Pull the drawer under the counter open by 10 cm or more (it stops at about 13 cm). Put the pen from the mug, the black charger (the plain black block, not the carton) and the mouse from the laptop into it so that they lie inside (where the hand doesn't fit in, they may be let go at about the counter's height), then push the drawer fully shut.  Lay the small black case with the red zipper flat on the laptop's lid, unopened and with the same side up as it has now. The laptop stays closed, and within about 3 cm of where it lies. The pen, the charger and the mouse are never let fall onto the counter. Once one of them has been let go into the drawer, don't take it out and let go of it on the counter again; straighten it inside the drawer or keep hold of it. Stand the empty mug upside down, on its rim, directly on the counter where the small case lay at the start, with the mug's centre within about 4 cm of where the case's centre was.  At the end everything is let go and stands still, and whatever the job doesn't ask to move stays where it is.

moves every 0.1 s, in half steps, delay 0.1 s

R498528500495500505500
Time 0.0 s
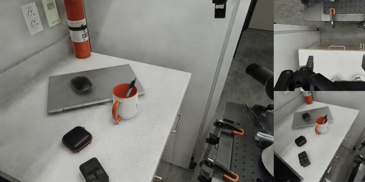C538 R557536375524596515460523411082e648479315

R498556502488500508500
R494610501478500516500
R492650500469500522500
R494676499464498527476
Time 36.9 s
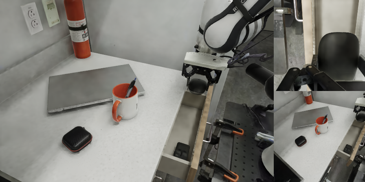C538 R564620409500600500408499539068e615473341

hold
hold
hold
hold
R500498502500500500514
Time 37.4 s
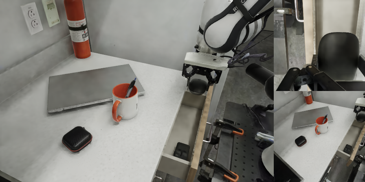C538 R565620408500600500408500539068e615473341

R500498502500500500514
R500500502500500500514
R500500502500500498508
hold
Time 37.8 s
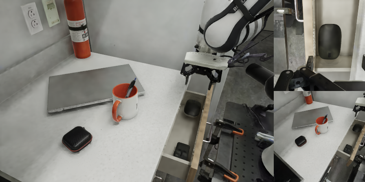C538 R564620408500600500408500539082e616473341

hold
hold
hold
hold
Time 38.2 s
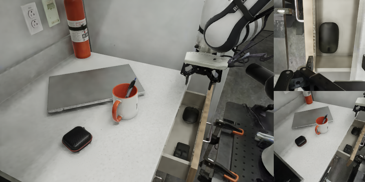C538 R564620408500600500408500539082e616473341

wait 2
R488482498500502500500
R475460491500506500500
R438432475500512500500
R402408460500518500500
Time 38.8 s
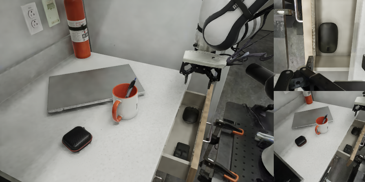C538 R563618408501600499408501540082e616473340

R373398443502522502500
R354398434502526502500
R349402428499528504500
R349408430497528504500
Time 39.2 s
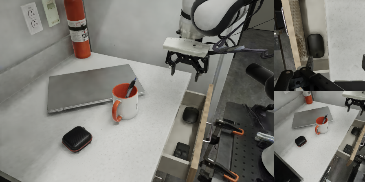C538 R545603401502600501413501549082e618473333

R348412432497530504500
R346414434495530503500
R344418435493530503500
R341424437494528501500
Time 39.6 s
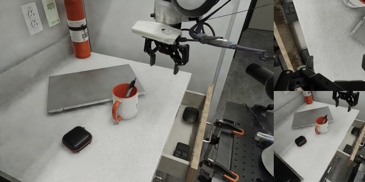C538 R523587391501600503420499561082e617473331

R359442449492524500500
R380458457492522500500
R419482475492514500500
R451500488492510500500
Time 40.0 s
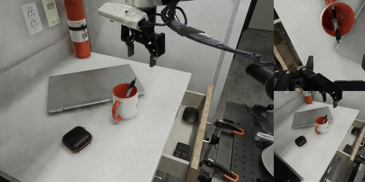C538 R505576383500600503428498569082e611473333

R473510494494506501500
R483514494494504501500
R487512493
R487510493
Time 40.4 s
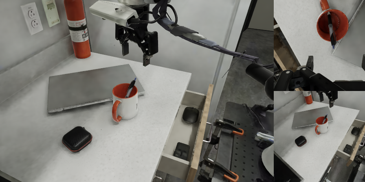C538 R502575383501600502430499571082e608474335

R487508493
R489506494
R493504496
R496502497
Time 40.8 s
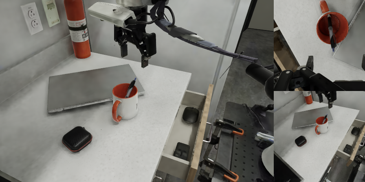C538 R501576382500600500430501572082e606474336

hold
hold
hold
R498518502502498500482
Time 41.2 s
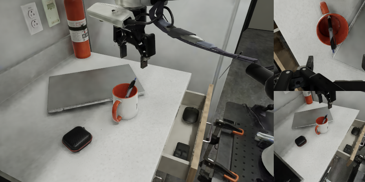C538 R500577382500600499430501572082e606474336

R496536501502498500482
R493566503502496500460
R491590506502496500467
R494594507502496500476
